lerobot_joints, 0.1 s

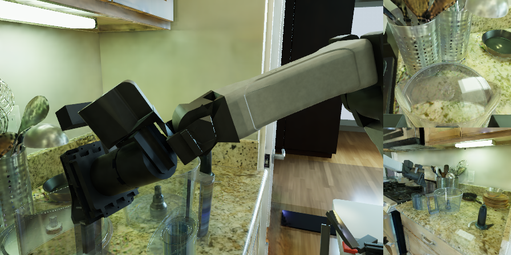R joints 31 123 102 -13 36 22, 537 222 142, 88 -16 -45, -18 -98 -1, 25. Camera 233 528 378, 37 -90 -24, -93 -38 0
{"j1.pos": 31.1, "j2.pos": 122.7, "j3.pos": 102.1, "j4.pos": -13.2, "j5.pos": 36.1, "j6.pos": 22.1, "grip.pos": 33}

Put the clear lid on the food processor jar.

{"j1.pos": 31.1, "j2.pos": 122.2, "j3.pos": 102.2, "j4.pos": -14.0, "j5.pos": 36.0, "j6.pos": 22.0, "grip.pos": 0}
